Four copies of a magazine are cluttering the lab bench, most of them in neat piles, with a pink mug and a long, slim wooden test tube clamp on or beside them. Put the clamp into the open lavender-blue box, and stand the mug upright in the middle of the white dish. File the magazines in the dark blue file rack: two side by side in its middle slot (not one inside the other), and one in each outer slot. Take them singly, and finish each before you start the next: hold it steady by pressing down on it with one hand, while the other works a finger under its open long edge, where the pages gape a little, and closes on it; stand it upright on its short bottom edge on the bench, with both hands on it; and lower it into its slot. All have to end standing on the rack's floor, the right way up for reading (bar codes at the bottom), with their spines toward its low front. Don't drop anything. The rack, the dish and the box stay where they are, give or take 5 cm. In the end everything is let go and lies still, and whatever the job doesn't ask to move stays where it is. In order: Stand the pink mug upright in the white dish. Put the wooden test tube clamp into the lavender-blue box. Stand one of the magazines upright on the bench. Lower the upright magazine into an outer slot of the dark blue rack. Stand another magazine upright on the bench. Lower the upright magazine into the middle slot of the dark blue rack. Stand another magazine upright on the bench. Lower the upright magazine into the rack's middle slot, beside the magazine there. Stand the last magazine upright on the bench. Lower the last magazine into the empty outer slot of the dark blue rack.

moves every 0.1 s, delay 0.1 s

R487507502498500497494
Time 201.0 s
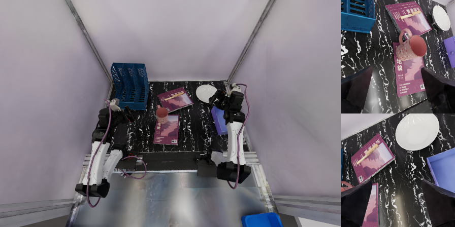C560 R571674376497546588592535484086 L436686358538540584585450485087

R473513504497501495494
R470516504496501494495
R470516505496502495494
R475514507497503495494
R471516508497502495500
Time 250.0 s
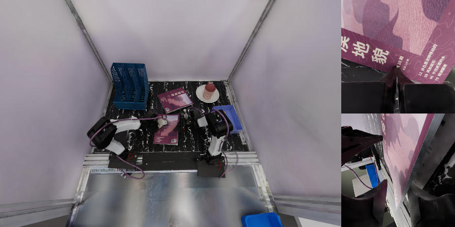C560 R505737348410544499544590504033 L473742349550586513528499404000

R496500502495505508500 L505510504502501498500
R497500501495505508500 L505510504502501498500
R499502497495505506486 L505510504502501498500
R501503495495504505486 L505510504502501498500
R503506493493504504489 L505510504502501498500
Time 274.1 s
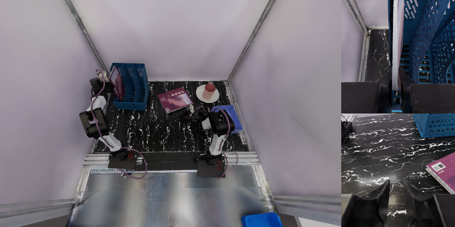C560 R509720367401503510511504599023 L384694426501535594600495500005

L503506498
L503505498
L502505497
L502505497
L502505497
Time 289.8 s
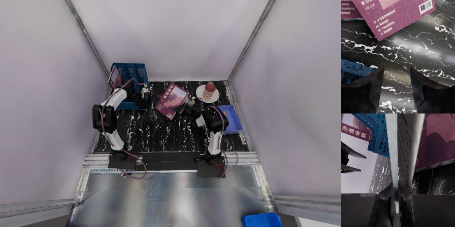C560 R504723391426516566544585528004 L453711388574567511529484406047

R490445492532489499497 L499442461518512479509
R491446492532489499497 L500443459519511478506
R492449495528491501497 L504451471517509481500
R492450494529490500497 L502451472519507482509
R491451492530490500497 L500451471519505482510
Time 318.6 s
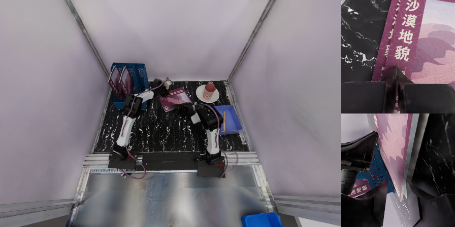C560 R506737405460545580520589460032 L494738442567556550559502419000

R499499511 L498513496497500502500
R499498512502501500500 L498513496497500502500
R499498512 L498513496497500502500
R499499511501501500500 L498513496497500502500
R499497511502500501500 L498513496497500502500
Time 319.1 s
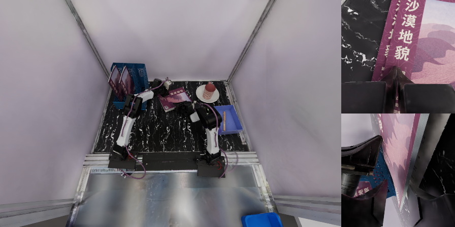C560 R505736409460543581519590461032 L494738442567555550558502419000

R500495508504501504500 L498513496497500502500
R501494504505501508500 L498513496497500502500
R502496501505501508487 L498513496497500502500
R503497499504501508487 L498513496497500502500
R505501495502501506490 L498513496497500502500
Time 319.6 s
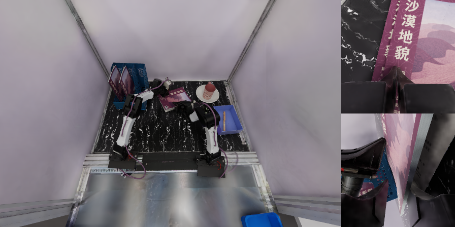C560 R504736412460538583514592464025 L494738442567555549558502419000

R506505493501500505500 L498513496497500503500
R506505492500500504481 L498513496497499503500
R506505493500500502480 L498513496497499503500
R506502494500500502488 L498513496497499503500
R505500495 L498513496497499503500
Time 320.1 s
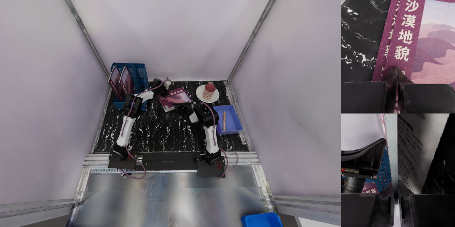C560 R504737412459536584509593464004 L494738442567555549558502419000

R505501495 L498513496497499503500
R505501494 L498513496497500503500
R505502494 L498513496497500503500
R504502495 L497513496497499503500
R503502497 L496513497498498504500
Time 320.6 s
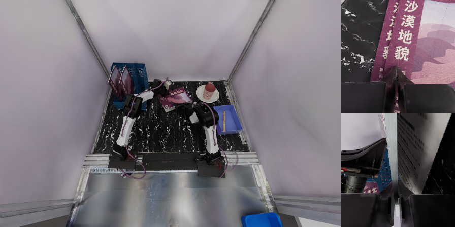C560 R505737411459534585508594466004 L495738441569554548557501418000

R502502498 L494513498498498504500
R501502498 L493513499498498504500
L493512499498498504500
L493512499498498504500
L493512499498498504500
L493512499498498504500
L493512499498498504500
L493512499498498504500
L493512499498498504500
L493512499498498504500
L489498494497500504500
L485485489497503504500
L481472484496505504500
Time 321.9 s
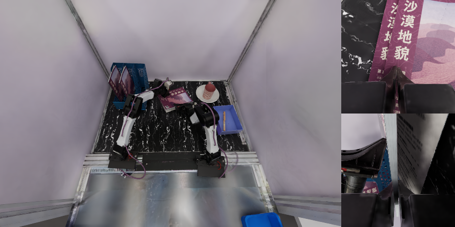C560 R506737411459535584508594466004 L496738441570554547556501417000

L484473483496505504500
R498492500504497498497 L477464477497507502514
R498485501508495496497 L473453474499510500508
R497480499512492494497 L472442469502513498508
R497479500513492494497 L480441477504512496500
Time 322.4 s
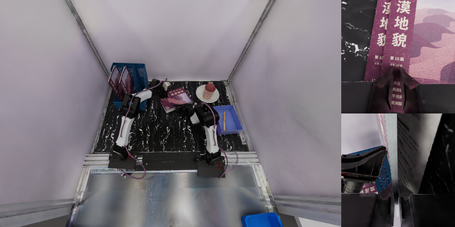C560 R506738410457535583510593466004 L489738435568561540552498415009

R495473500516491493497 L486435476507512494505
R493470500518490493497 L491430473509512492505
R492466498520489492497 L488429465509512492500
R492468499518491494497 L495431475510510492500
R493471501515493496497 L501436485511509492500
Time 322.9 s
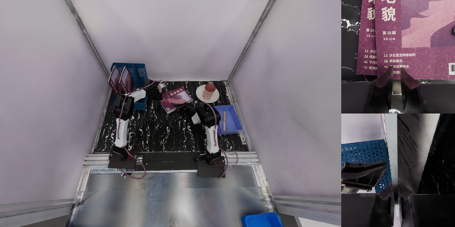C560 R506736408452531582520595476004 L480732424571563532546494411012

R493468501517492496497 L497440484510508492509
R493464500519491495497 L491445473508509493509
R493459499522489494497 L486441463507510493507
R493459500521491496497 L490437471509509493500
R492456499522491496497 L491434471510510492509
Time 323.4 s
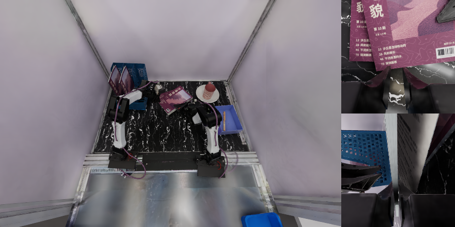C560 R506733406446527580528595486004 L475726415573562529541494409021

R492454497523491496497 L491438467509511492509
R491450495525490496497 L487445458507512493506
R492451498523492497497 L489449464507510493500
R492449498525492498497 L489448463507510492509
R493447498526491498497 L490448462507511492509
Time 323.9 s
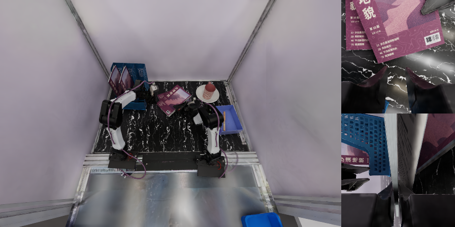C560 R504730402439524576536593499004 L469717404576560526536495407031

R493445495528490498497 L487448456506511492507
R493447498526492499497 L490451462506510493500
R493447497527492499497 L490451460506510492509
R492449497527492499497 L490453457506511492509
R492451494528491498497 L487455452505511492506
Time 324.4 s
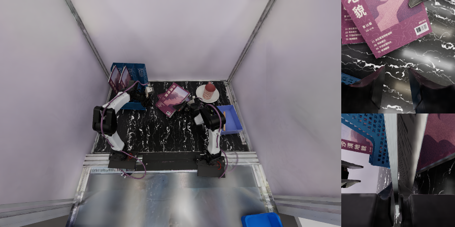C560 R503725398432518571540591515004 L463708393578559521530495405044

R493453496526493499497 L490457458505510493500
R494453496526493499497 L491456457505511492509
R494453496526492499497 L491457454505511492509
R493453494527491498497 L488456450504511492507
R494455496526492499497 L491457456505510492500
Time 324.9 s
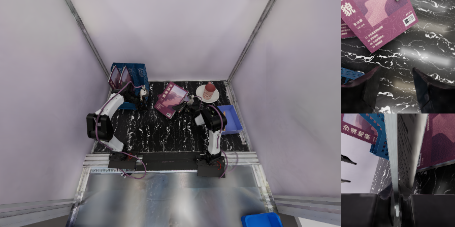C560 R502721394426513566542585531004 L456702381580558516523495403056

R494456494527492499497 L490454457506509492509
R493457492528491498497 L488452459507508492509
R494458492527491498497 L486450463509507491506
R493456489530489497497 L494452472510506491500
R492454486532487496497 L503459479509506491500
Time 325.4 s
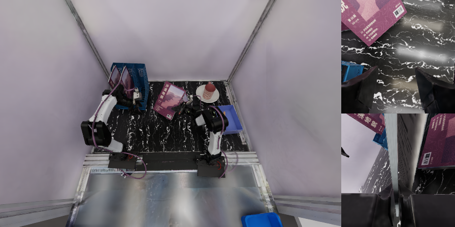C560 R501718389419508558542577548004 L448695370581557512518495402065

R492456483534486494497 L508467484507505492500
R491458482535485494497 L509470488507504492500
R491462481534484493497 L509470491507503492500
R490467481533484493497 L509470492508503492500
R490471480532484492497 L508472493507502493500
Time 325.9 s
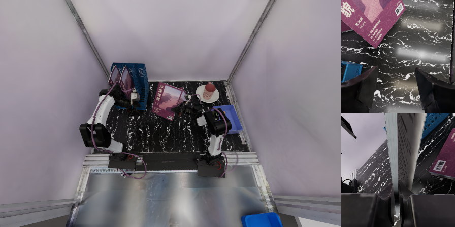C560 R499711383410501543536558573004 L448692367582556511516496401065

R490475479531484492497 L507479495505502494500
R490479478530485491497 L505489497502501496500
R490482478530485491497 L502499500
R489485478530485492497 L501504501
R488487478531484492497 L500505501
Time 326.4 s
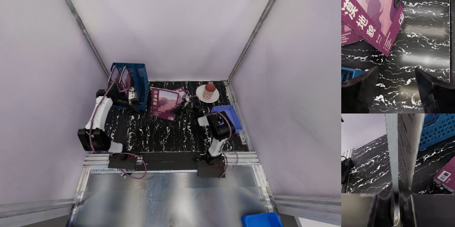C560 R497706375403501525524527593004 L450684366586550513514502401065

R489501482526487494497 L499505501
R489513486521489495497 L499505501
R491522492515493498497 L499505501
R492524498511496500497 L499505501
R493523502509498501497 L499504500
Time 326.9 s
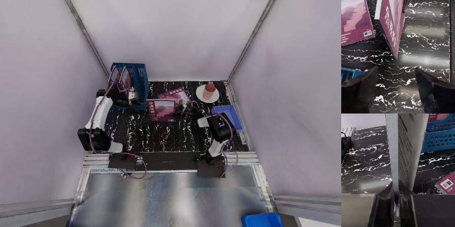C560 R496711369401504513513508599004 L450684366586550513514501401065

R494510503509499502497 L499503500
R493501504509499503497 L499503500
R493498504509499503497 L499503500
R493501503507499502497 L499502500
R494504502505499502497
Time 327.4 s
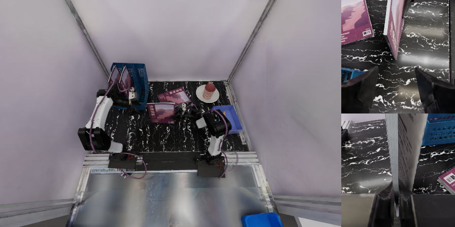C560 R496718369401505513513506599004 L450685366586550512514500401065

R494504502504499501497
R493504502504499502497
R493505502503499501497
R494504502503499501497
R494504501
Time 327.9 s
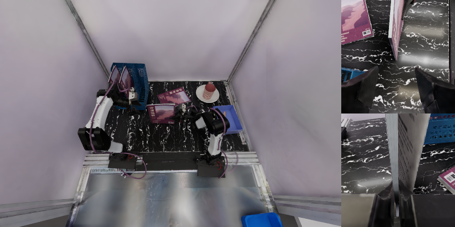C560 R496720369401504513513505599004 L450685366586550512514500401065

R494503501
R494503501
R494503501
R494503500
R494503500
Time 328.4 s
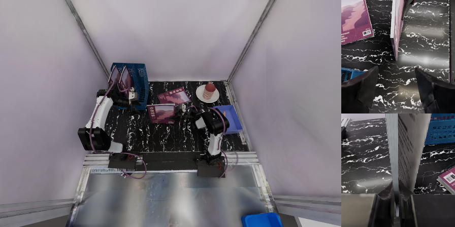C560 R496720370401503513513504599004 L450685366586550512514501401065

R495503501
R497502502
R498502503
R499502502
R499502502
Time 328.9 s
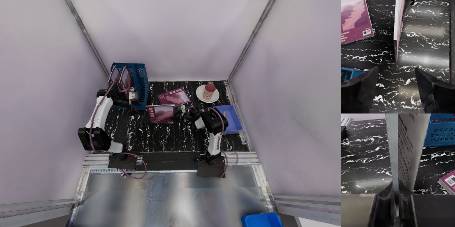C560 R494720369401502511512502599004 L450685366586550512514501401065

hold
hold
hold
hold
hold
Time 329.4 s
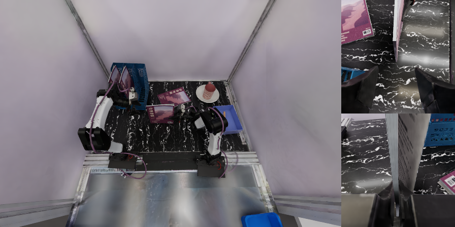C560 R494720369401503511511502599004 L450685366585550512514501401065

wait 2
R501502499 L512505507501501500500
R501503500 L524511515502501499500
R501503500 L528513517
R501503500 L530515515501500499486
R501503500 L526513514501498499486
R501503500 L525512511501498499490
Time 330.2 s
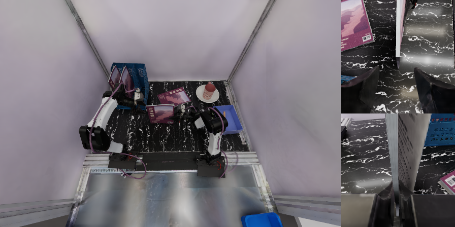C560 R494721369401503511511503599004 L458690369586550511511502401052

R501503500 L517507508
R501502500 L514504506501499500488
R501502499 L512503504501499500488
R501502499 L513505500500500500491
R501502499 L512507499
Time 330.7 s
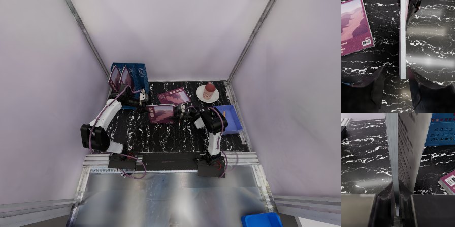C560 R494721370401503511511502599004 L463693370586550511511502401040

R501502499 L510506499499500500500
L510504500
L510504499
L509504499500501500500
L507503500
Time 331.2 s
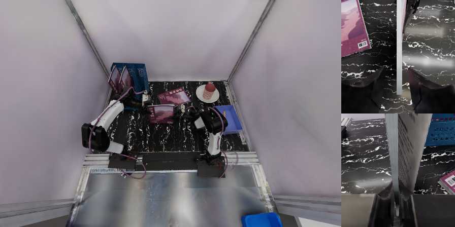C560 R494721370401503511511502599004 L467696369586550509511501401039

L505500501
L504500501
L503500501
L503500501500500500461
L503500501500500500461
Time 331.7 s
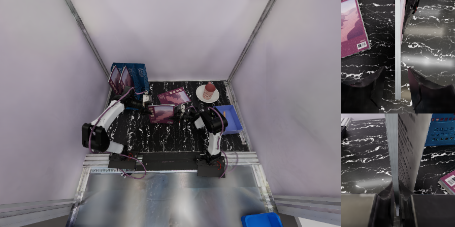C560 R494721370401503511511502599004 L467696369586550509510501401032

L503500501500500500475
L502500501
L502501501
L502500501
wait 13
R500501499500499500520
R500501499500499500520
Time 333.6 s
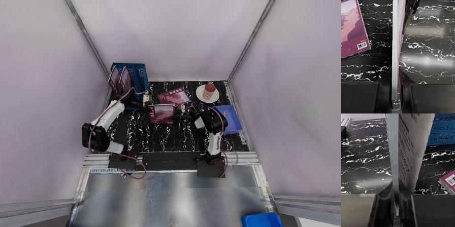C560 R494721370401503512512503599005 L467696369586550509510501401005

R500501499500499500518
R499493502503500501500
R498486505505500503500
R498486505506500503500
R498486505505500503500
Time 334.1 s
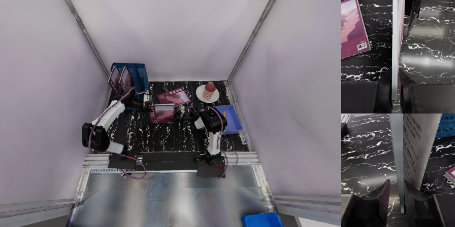C560 R495725368401506511512508599023 L468696369586550510510501401005

R512485500505498502500
R527486495503497502500
R527487493503496501500
R531489493502498501500 L498486498499500500496
R528491492501498500500 L497471496498499500496
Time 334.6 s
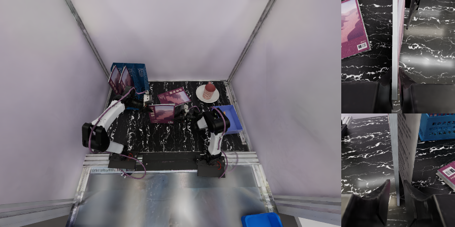C560 R501721370401503512512504599023 L468696369586550509510501401005

R530495492499499500500 L496459495497499501496
R523496494 L490449498499493499496
R513499493 L485446500500487498496
R503501491498497499500 L483456500499486498496
R501502491498498499500 L476461499501481498496
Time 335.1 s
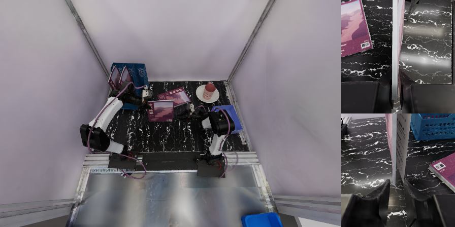C560 R509718370401502513513502599023 L466686370584553512516498401005

R501502492 L472463501503478497496
R501502493 L467468501504474497496
R501501495 L464472500504473496496
R500501497 L464478501503472497496
R500500498 L465480504502472497496
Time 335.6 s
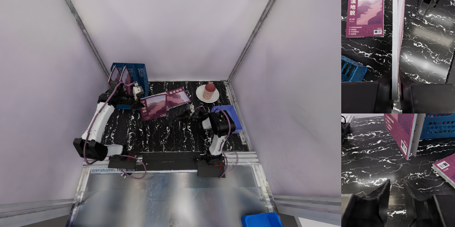C560 R509719368401503512512503599023 L454678369577554534542498409005

L465479507503472497496
L465478507504472497496
L464478508505471498496
L464477508506471498496
L463476509507471498496
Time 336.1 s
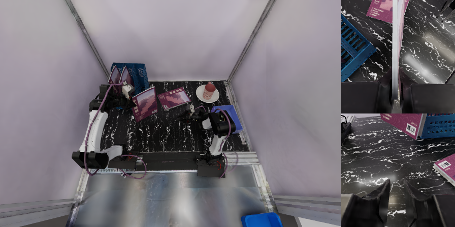C560 R509719368401504511512504599023 L441675369561556556569496428005

L462477510507471498496
L461476512507471499496
L461475514507470499496
L460472518508470500496
L459468520510469500496
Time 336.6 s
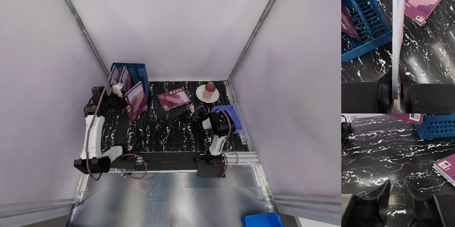C560 R509719368401504511512504599023 L427673370540558571589495454005

L460463525512470500496
L463461529513472500496
L467461531514476501496
L472462533514480502496
L471461534516482504496
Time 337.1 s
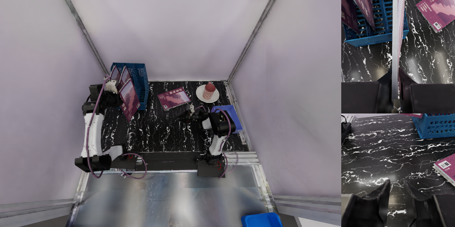C560 R509719368401504511512504599023 L419672374522562576597492479005

L472460534517483506496
L473459532518485507496
L474457531519486507496
L475456531520487507496
L476456532520487507496
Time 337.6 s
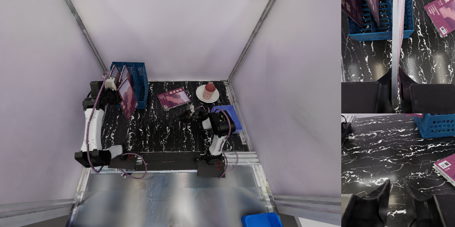C560 R509719368401504511512504599023 L416673377515565575599491488005

L476455532520488507496
L477455531521489507496
L478455528521490507496
L481455525521491507496
L482455525521492507496
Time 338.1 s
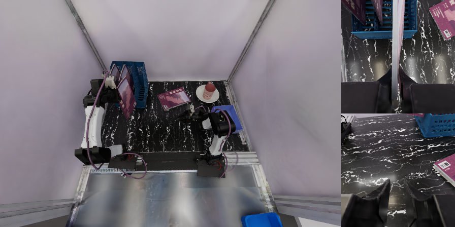C560 R509719368401503511512504599023 L414673380511566574599492493005

L482455525522492506496
L482455524522492506496
L484456524521493506496
L487458523521494505496
L491462522519496504496
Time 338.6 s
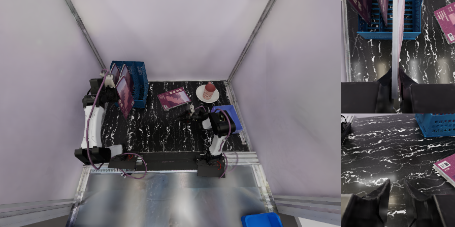C560 R509719368401503511512504599023 L411671380505564576600495497005

L495468520517499502496
L498473518515500501496
L501477516513502500496
L503481513511502500496
L504485511509503500496
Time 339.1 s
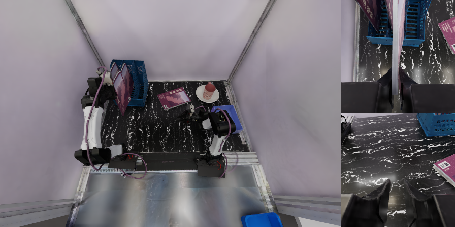C560 R509719368401503511512504599023 L407662386498552585600500502006

L505499502501503499496
L506514494494503498496
L506521492490503498496
L506522492490503498496
L505521492490502498496
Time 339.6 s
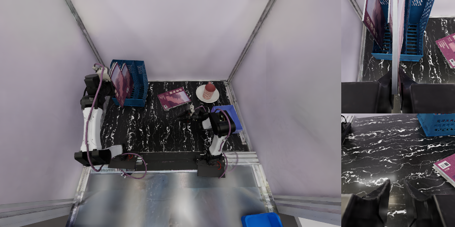C560 R509719368401503511512504599023 L408657388499544590600501501006

L503519493491501499496
L502516495493501499496
L500512497495500500496
L500507499
L500504500
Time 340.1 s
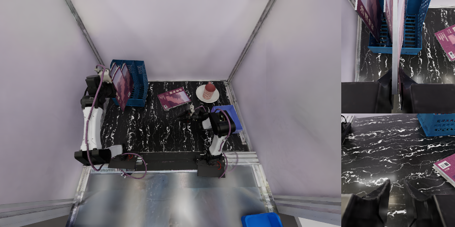C560 R509719368401503511512504599023 L409661386501551586600499499006

L499502501
L498502501
L498502501
hold
hold
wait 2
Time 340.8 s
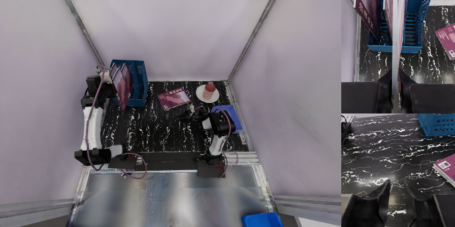C560 R509719368401503511512504599023 L409662386501552586600499500005

L499498501
hold
L499498501
L499498501
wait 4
L495497515506501500496
L490496529510502500496
L488495538513503500496
L492497545510503500496
L500495548508503499496
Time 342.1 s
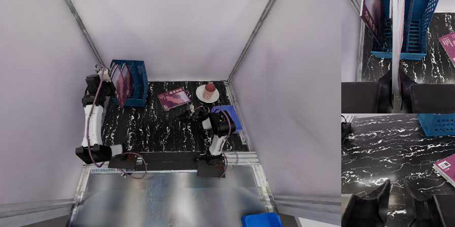C560 R509719368401503511512503599023 L404663393499547588600500501005

L505493542506504499496
L506487543506503499496
L508478544507502500496
L509473541508502500496
L510476543508501500496
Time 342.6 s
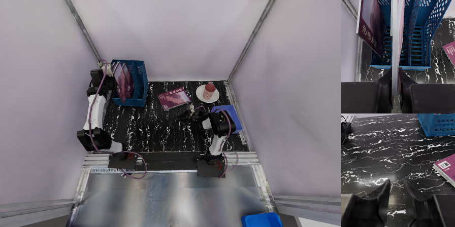C560 R509719368401503511512503599023 L403668409501548588600500499005

L511482542506500500496
L511485540506500499496
L513491541507500499496
L513497540508500499496
L511494531508500499496
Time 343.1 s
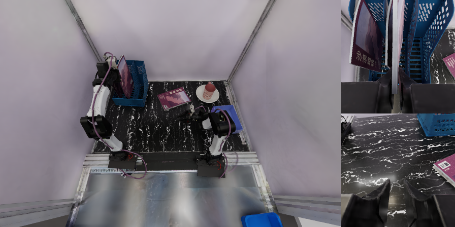C560 R509719368401503511512503599023 L406669425502546589600501498005

L509502521508500498496
L507508512508500498496
L506504506508499498496
L507516502506500498496
L508517500506500498496
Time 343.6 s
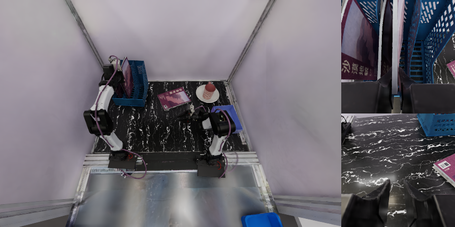C560 R509719368401503511512503599023 L407679431502545589600501497005

L508511501507500498496
L507509499506500498496
L507501501507500498496
L506499502508500498496
L506495501507500498496
